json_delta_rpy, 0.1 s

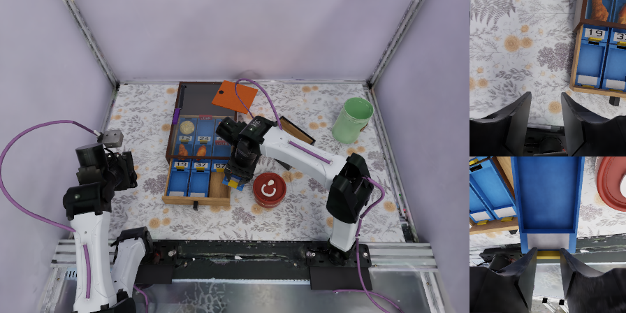R 199 17 166, 11 16 -98, -33 -92 -19, 30. L 184 335 220, 71 6 -71, 10 -100 1, 38. Camera -174 -3 966, 49 3 -87, 1 -100 -2

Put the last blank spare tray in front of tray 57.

{"right": {"position": {"x": 0.3, "y": 7.2, "z": -1.2}, "rotation": {"roll": 0.3, "pitch": 0.2, "yaw": 1.5}, "grip": 0.00}}
